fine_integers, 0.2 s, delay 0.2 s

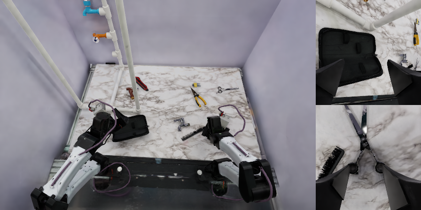R 218 -306 21, 55 -28 -79, -46 -89 -1, 69. L 221 220 155, 81 -13 -57, 25 -80 54, 88. Camera -182 -9 999, 52 3 -85, 4 -100 -1
21782,-30569,2143,27569,-6701,9533,6854,22088,22020,15459,23802,6817,11819,8820

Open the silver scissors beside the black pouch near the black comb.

21735,-30563,3136,27581,-6671,9381,5926,22098,22017,15480,23796,6813,11826,8820
